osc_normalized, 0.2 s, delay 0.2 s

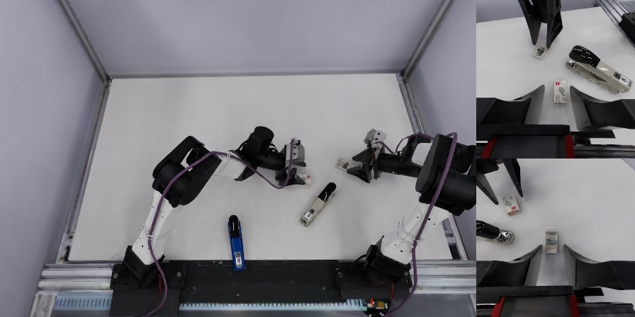R 340 -312 29, 44 79 -42, 87 -49 0, 51. L 305 -146 42, -8 -96 -28, -99 10 -4, 58. Camera -167 28 963, 50 3 -87, 0 -100 -3

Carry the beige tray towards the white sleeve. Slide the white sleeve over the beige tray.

[-0.001, 0.000, 0.002, 0.000, 0.000, 0.000, -0.03, 0.001, -0.003, 0.006, 0.002, -0.004, 0.001, -0.14]
